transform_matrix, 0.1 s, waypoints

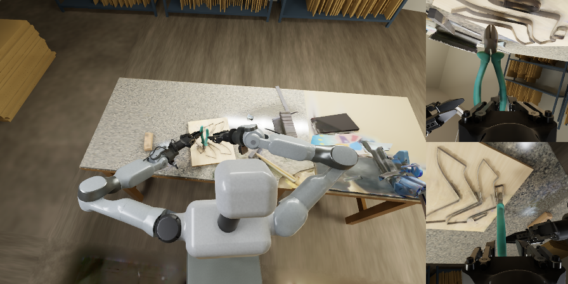R 478 38 213, 48 59 -65, -59 77 26, 38. L 533 99 171, 58 -81 -8, 77 58 -26, 15. Camera -148 43 1234, 50 -1 -87, -5 -100 -2
right matrix: -0.653 -0.587 0.479 0.478 -0.256 0.766 0.589 0.038 -0.713 0.262 -0.651 0.213; gripper: 0.038
left matrix: -0.256 0.772 0.581 0.533 -0.094 0.579 -0.810 0.099 -0.962 -0.262 -0.076 0.171; gripper: 0.015

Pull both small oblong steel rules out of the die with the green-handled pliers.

right matrix: -0.621 -0.624 0.474 0.481 -0.299 0.748 0.593 0.053 -0.724 0.226 -0.651 0.211
left matrix: -0.221 0.795 0.566 0.534 -0.110 0.556 -0.824 0.111 -0.969 -0.244 -0.035 0.174; gripper: 0.000
